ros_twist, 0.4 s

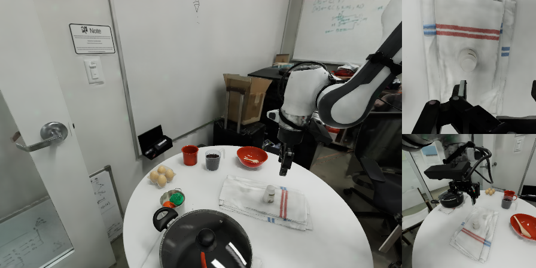R 546 -91 201, 0 1 -100, -33 94 1, 80. Camera 446 528 617, 53 -72 -45, -80 -60 1

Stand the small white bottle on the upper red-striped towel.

finished: true
